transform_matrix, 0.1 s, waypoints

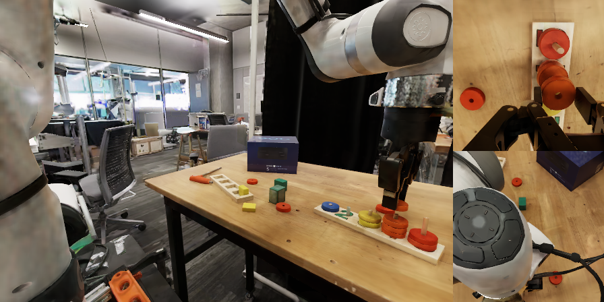R 530 -224 80, 0 1 -100, -100 8 1, 36. Camera 64 -299 254, 62 75 -21, 77 -64 -2
matrix: -0.078 -0.997 -0.005 0.530 -0.997 0.078 0.013 -0.224 -0.012 0.006 -1.000 0.080; gripper: 0.036

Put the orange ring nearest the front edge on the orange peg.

matrix: -0.080 -0.997 -0.003 0.528 -0.997 0.080 -0.001 -0.233 0.001 0.002 -1.000 0.076; gripper: 0.000
